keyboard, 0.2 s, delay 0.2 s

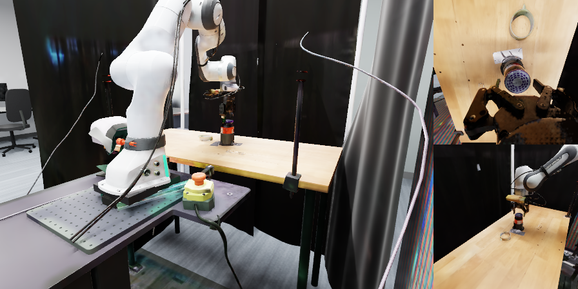R 60 210 1390, -1 100 0, 49 0 87, 83. Camera 339, 0 24 97, 100 0 0

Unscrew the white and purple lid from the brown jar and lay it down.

> a1 f1 w1 x40
